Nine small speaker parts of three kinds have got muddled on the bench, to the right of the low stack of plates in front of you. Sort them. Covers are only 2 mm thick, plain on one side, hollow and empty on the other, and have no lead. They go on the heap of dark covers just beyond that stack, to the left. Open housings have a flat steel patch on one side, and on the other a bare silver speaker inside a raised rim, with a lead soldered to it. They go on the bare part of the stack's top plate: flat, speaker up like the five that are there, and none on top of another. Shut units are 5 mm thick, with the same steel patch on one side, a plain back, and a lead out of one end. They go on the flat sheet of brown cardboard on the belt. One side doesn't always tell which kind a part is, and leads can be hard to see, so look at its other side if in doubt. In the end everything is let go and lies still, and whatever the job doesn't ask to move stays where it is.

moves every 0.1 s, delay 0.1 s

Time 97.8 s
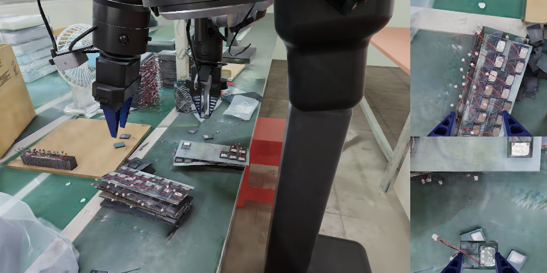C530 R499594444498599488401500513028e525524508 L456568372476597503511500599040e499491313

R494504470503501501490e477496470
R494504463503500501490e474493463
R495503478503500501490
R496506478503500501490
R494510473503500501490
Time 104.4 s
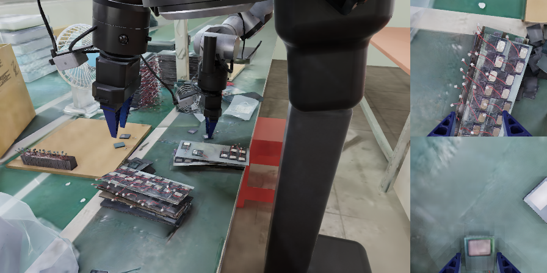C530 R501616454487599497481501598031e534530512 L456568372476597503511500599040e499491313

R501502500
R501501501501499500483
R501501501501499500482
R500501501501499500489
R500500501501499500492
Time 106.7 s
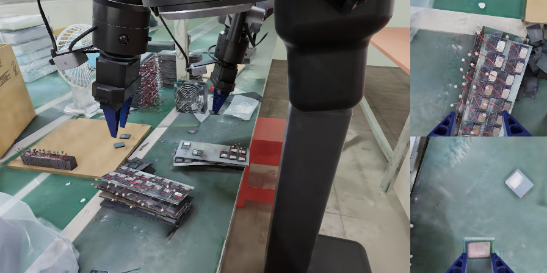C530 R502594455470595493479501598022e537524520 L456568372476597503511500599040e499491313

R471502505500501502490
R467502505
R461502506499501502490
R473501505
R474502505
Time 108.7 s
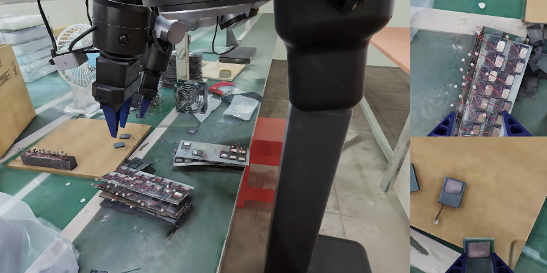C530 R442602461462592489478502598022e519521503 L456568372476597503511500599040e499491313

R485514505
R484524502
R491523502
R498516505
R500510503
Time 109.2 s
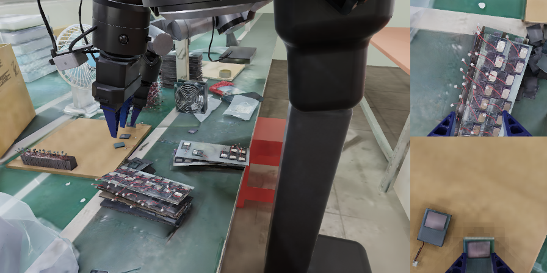C530 R436610462461592489479503598022e517523496 L456568372476597503511500599040e499491313

R501508501
R501504501500500500514
R501503502500500500513
R501501502501500500510
R501499502
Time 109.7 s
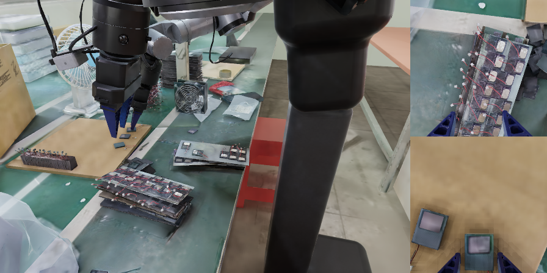C530 R436611462461592489479503598033e517523495 L456568372476597503511500599040e499491313

R501490503
R501481505
R501472505e504495515
R502467503e504494516
R501479501
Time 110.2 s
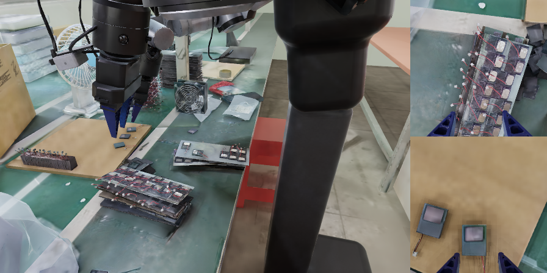C530 R437602464462592490479502598034e517522499 L456568372476597503511500599040e499491313

R500493501
hold
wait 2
R514502501501495498500
R527504502502489497500
R535506502503485496500
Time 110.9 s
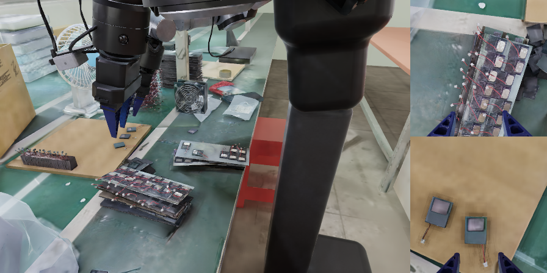C530 R442600464464592488472501596034e519521503 L456568372476597503511500599040e499491313

R538507501504484495500
R528505500503488496500
R529506500502488496500
R534506501503485496500
R530506502503488496500
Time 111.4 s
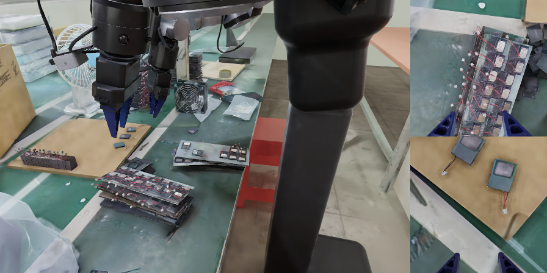C530 R458603465474595486448499586034e524521511 L456568372476597503511500599040e499491313

R529505500503488496500
R533505501503486496500
R529506502503488496500e510504508
R529506502503488496500e510504506
R528504500502488497500
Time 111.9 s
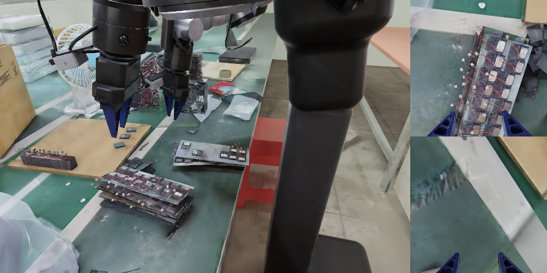C530 R473605465483598486431499572034e529521515 L456568372476597503511500599040e499491313

R527504501502489497500
R517504501502494498500
R514503501502495498500
R515503501502494498500
R515503501501494498500
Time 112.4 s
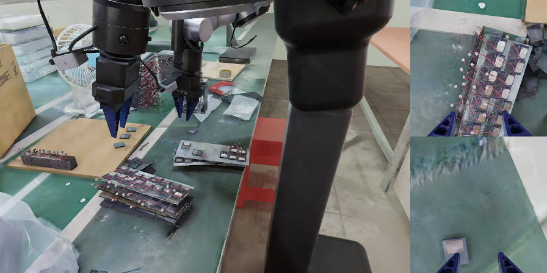C530 R482606465489599487422499562034e531521518 L456568372476597503511500599040e499491313

R513503501501495498500
R510502501501496498500
R509502501501496499500
R509502501501497499500
R509503501501497499500
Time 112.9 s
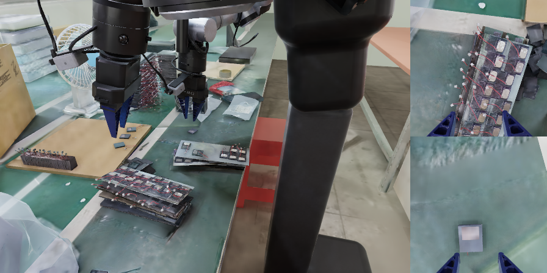C530 R487607465492599488418500557034e532520519 L456568372476597503511500599040e499491313

R508502501501496499500
R505502502
R502501502
hold
hold
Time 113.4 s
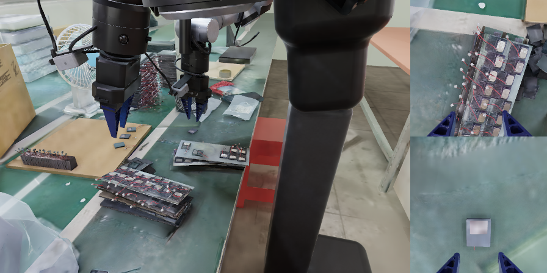C530 R489607466493599488416501554034e532521519 L456568372476597503511500599040e499491313

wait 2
R501513500500500500496
R500524499
R501524498
R500517498
R499510499
R500506500
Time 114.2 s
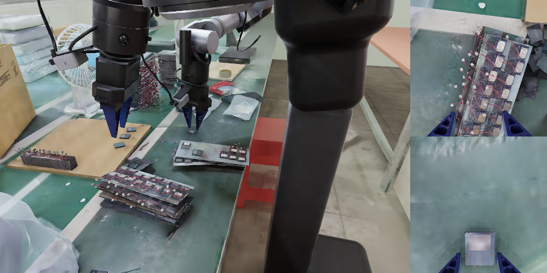C530 R489616465493599488416501554031e533524517 L456568372476597503511500599040e499491313

R499503500
R499503499
R499502499
R500502499
R500502499500500500483
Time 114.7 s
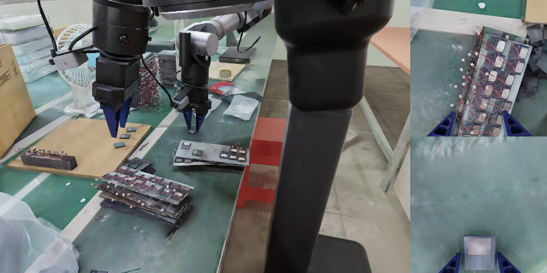C530 R488616465493599488416501554031e533525516 L456568372476597503511500599040e499491313

R500501499500501500483
R500501499500501500489
R500501499500500500492
R500501499500500500492
R500501499500500500492
R501492501
R502484502499500501490
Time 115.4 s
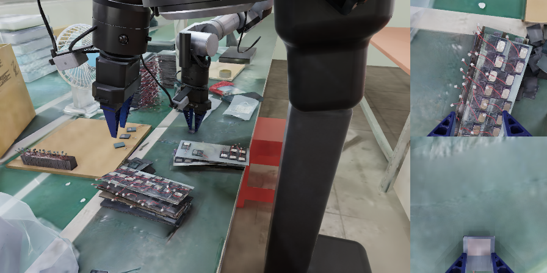C530 R489616465494599488416501554022e534523518 L456568372476597503511500599040e499491313

R502467506495500503490
R503456508492500505490
R504454510491500507490
R506456507490500507490
R503474504494500504490e521489516
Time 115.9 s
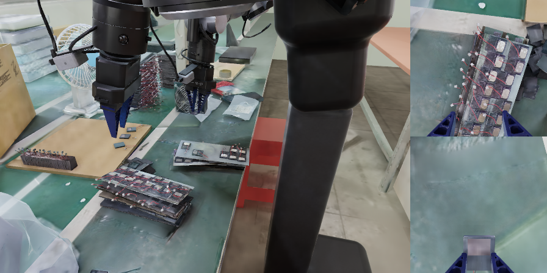C530 R492597470486596476416501554022e541515528 L456568372476597503511500599040e499491313

R500491501e508500504
hold
hold
R498499500
R498499500
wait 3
R497488491496500501490 L502497503504500498500
R494476482491501501490 L503494507509500496500
